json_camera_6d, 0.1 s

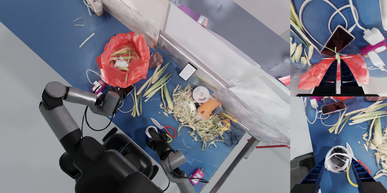R 45 234 1115, -33 -35 88, 86 -50 12, 71. L -178 -36 1155, 2 -27 96, -100 -8 0, 8. Camera 1230, 1 -14 -99
{"right": {"position": [0.045, 0.234, 1.115], "rotation": [-0.400, -0.791, -0.463, 0.856, -0.503, 0.120], "gripper": 0.071}, "left": {"position": [-0.178, -0.036, 1.155], "rotation": [-0.080, 0.959, 0.272, -0.997, -0.083, -0.003], "gripper": 0.008}}

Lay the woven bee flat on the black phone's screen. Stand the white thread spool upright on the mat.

{"right": {"position": [0.013, 0.241, 1.116], "rotation": [-0.500, -0.736, -0.456, 0.793, -0.600, 0.100], "gripper": 0.061}, "left": {"position": [-0.178, -0.036, 1.155], "rotation": [-0.079, 0.959, 0.273, -0.997, -0.081, -0.003], "gripper": 0.007}}
